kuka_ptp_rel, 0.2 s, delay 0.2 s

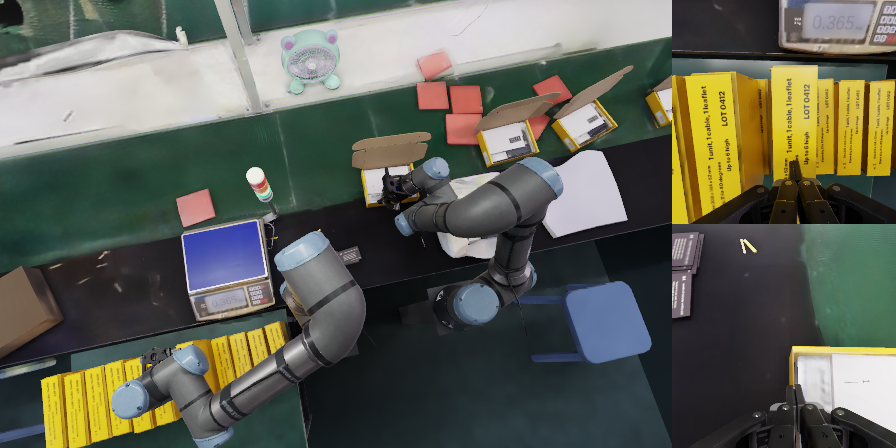R joints -70 -118 -135 -5 117 -64, 440 -69 56, 2 50 -87, 100 -5 -1, 4. L joints 22 -83 -117 -70 90 109, -29 657 282, 0 0 -100, 4 -100 0, 0. Camera 30 210 1485, 24 -6 -97, -21 -98 1

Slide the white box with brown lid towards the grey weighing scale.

R: PTP_REL {A1 1.12, A2 -0.66, A3 0.64, A4 0.80, A5 -0.11, A6 0.87}
R: GRIP(0.0)
